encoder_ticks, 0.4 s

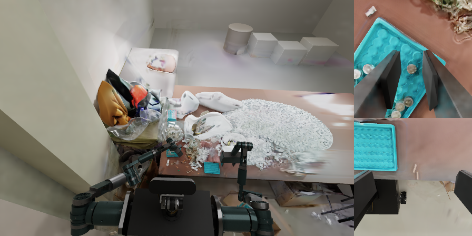R joints -72 73 99 -112 16 133 -5, 420 -418 124, -2 -2 -100, 3 -100 2, 80. L joints -129 -108 149 -54 -23 71 -5, 563 -29 30, 19 -27 -94, -79 -61 2, 21. Camera -123 -5 1278, 66 0 -75, 3 -100 3
1233,2878,3177,774,2230,3565,1989,80,578,815,3739,1432,1781,2856,1994,21

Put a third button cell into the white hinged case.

1233,2878,3177,774,2230,3565,1989,80,590,827,3745,1420,1786,2849,1999,21
